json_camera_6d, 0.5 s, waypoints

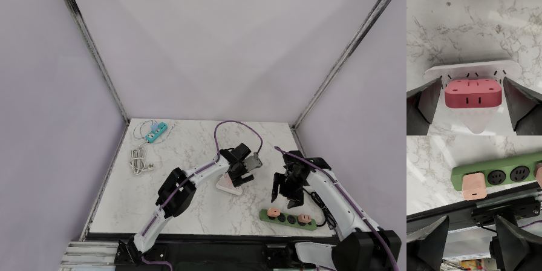R 331 281 721, -3 63 77, 93 30 -21, 64. L 168 211 869, 45 45 77, 27 76 -60, 84. Camera 876, 3 -62 -79
{"right": {"position": [0.331, 0.281, 0.721], "rotation": [0.362, -0.715, 0.598, 0.932, 0.298, -0.208], "gripper": 0.064}, "left": {"position": [0.168, 0.211, 0.869], "rotation": [0.853, -0.474, -0.220, 0.266, 0.756, -0.598], "gripper": 0.084}}

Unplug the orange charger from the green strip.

{"right": {"position": [0.331, 0.280, 0.721], "rotation": [0.363, -0.715, 0.598, 0.931, 0.299, -0.208], "gripper": 0.064}, "left": {"position": [0.148, 0.188, 0.813], "rotation": [0.835, -0.480, -0.268, 0.239, 0.756, -0.610], "gripper": 0.085}}
